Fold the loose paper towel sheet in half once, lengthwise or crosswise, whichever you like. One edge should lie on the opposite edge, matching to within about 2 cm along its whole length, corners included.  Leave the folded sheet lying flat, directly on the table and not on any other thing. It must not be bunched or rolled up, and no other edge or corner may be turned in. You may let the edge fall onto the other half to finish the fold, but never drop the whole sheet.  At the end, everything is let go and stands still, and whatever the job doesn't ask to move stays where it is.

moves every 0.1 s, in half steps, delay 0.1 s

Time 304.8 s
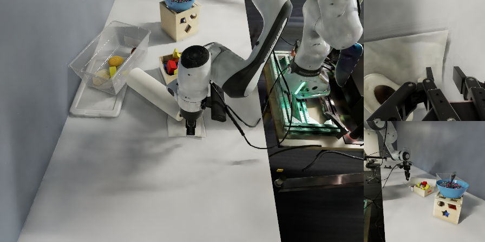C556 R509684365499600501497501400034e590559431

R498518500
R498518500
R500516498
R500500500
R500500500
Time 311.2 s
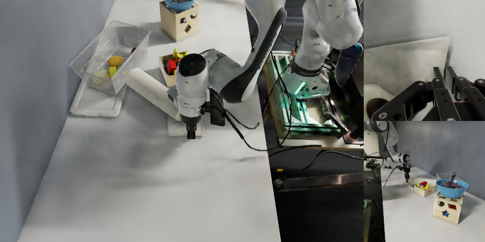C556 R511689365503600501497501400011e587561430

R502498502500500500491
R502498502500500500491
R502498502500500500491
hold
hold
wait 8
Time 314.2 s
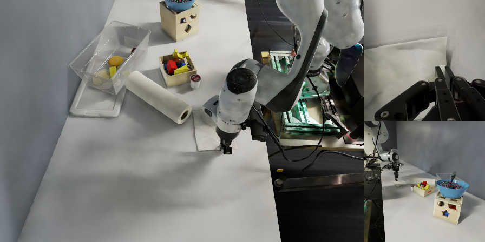C556 R539687349502600501500501400008e600554427

R501430459478510505491
R496406489470508506491
R494404536460506506491
R494410576453504508491
R496436602453502510491
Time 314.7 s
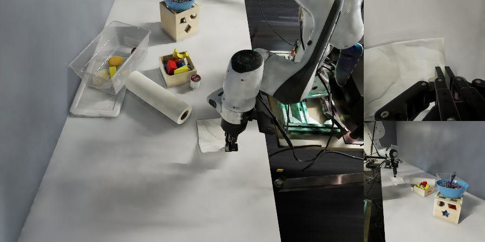C556 R540675345503599485495485401008e607551430

R500458611454502513491
R503476591466502513491
R502494586468502514491
R498506584469502512491
R495510569473502511491
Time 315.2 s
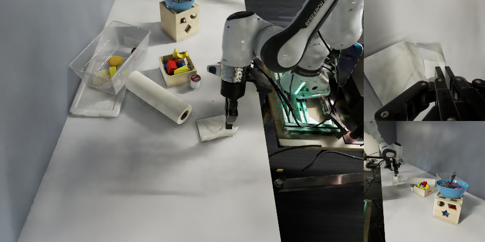C556 R542669362501591458494458409008e625545438

R493522570474502509491
R494532566472500508491
R496526548476500505491
R498530555475498503491
R498530555473498502491
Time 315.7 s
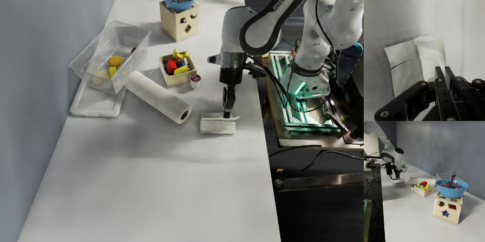C556 R542674376497582442495442419008e627544441

R495526544479498502491
R492528545482500500491
R491528539484498499491
R492526535486498499491
R491524531488500497491
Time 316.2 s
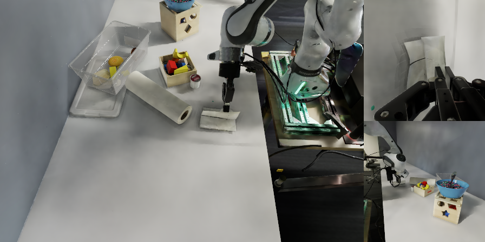C556 R543678386496573432497432427008e623544443

R492522527490500498491
R491522521492500498491
R492520519494500499491
R492520517
R492520517495500497491
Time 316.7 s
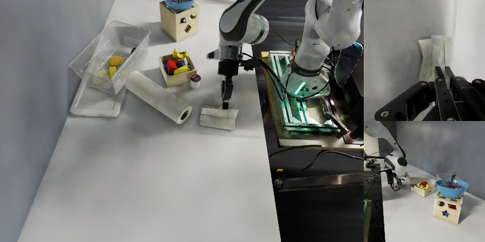C556 R543681390495570429497429430008e620545444

R492520517
R492520517
R491516512
R492512508
R491510504
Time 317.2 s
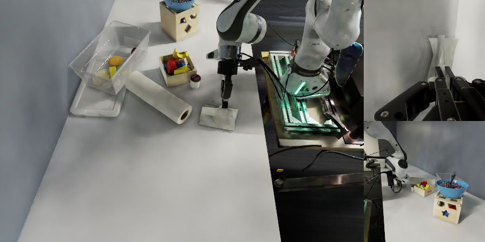C556 R543682392495569428497428431008e618545445

R491508502
R491508502
R491508502
R491508502
R489506502
R492504500
R494502499
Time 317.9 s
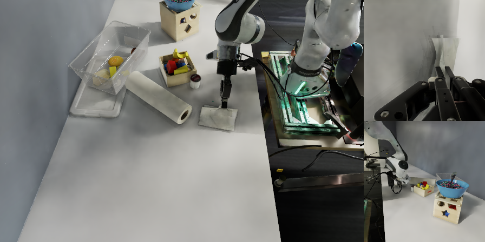C556 R542683393496569427496427432008e617545445

hold
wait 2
R504498501
R504498501
R504498501
R504498501
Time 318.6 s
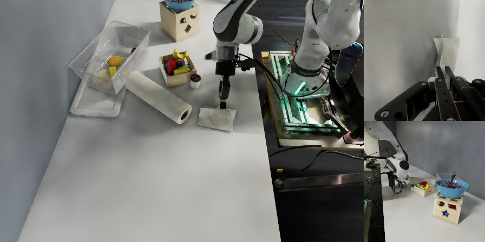C556 R541684393496568427496427432008e615546445

hold
hold
hold
hold
R502498500500500500514
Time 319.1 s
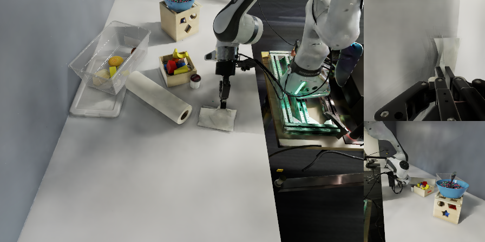C556 R542684393496569427496427431008e615546445

R502498500500500500513
R502498500500500500513
R502498500500500500505
hold
hold
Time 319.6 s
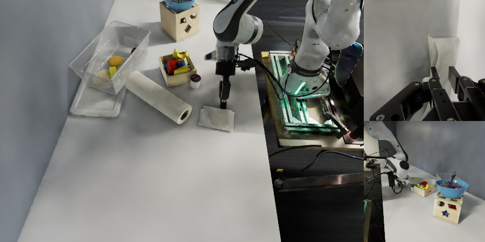C556 R542684393496569427496427431021e615546445

hold
hold
hold
hold
hold
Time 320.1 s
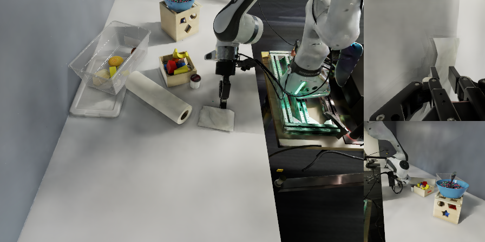C556 R542684393496569427497427431021e616546445

R501494504
R500488508
R501464523500502500509
R501444535498502500509
R501410543515502499538
R500384545531504499530
R503360533543504499540
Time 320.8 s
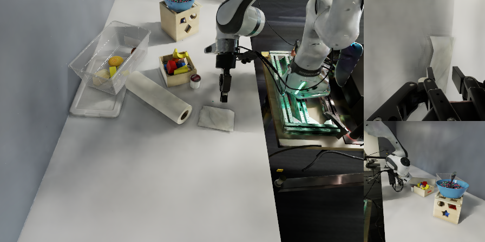C556 R542675399499573431497431427041e627545446

R505346522551506501540
R508358512553506501538
R505376507555506502529
R499420504536506502521
R492456500520504500513
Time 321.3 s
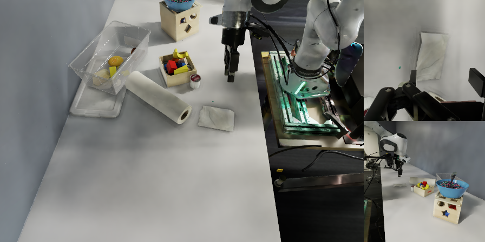C556 R543653402498590456497456410079e651545445

R490484500507504497500
R486498499
R485500495
R486500491
R486498489
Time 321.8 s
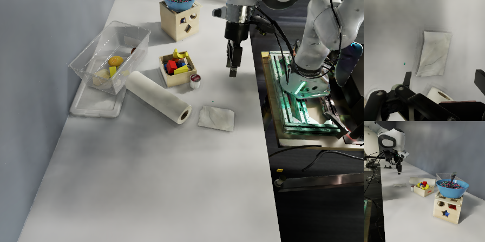C556 R544649403497592461495461408087e657546444

R488498489
R492498492
R495500497
hold
hold
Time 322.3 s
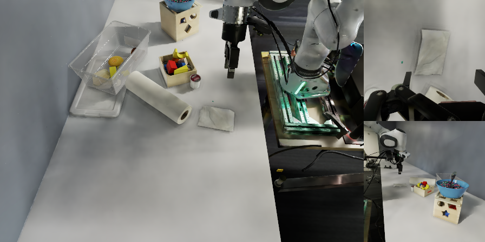C556 R542649402498592461495461408087e654546443

hold
R504498501
R504498501
R504498501
R504498501
R504498501
R504498501
R504498501
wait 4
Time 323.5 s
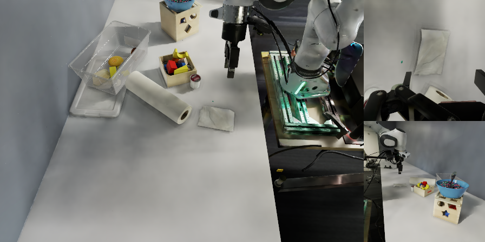C556 R542649402498592461495461408087e654546443

hold
hold
hold
hold
hold
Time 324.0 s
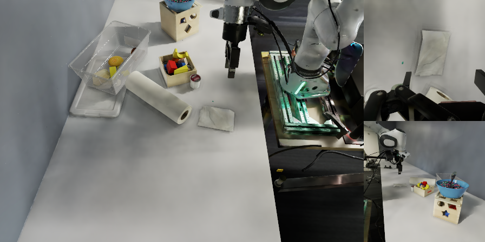C556 R542649402498592461495461408087e654546443

hold
hold
hold
hold
hold
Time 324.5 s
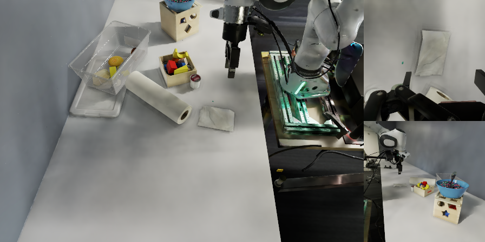C556 R542649402498592461495461408087e654546443

hold
hold
hold
hold
hold
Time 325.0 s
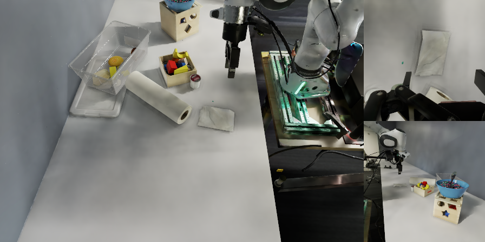C556 R542649402498592461495461408087e654546443

done
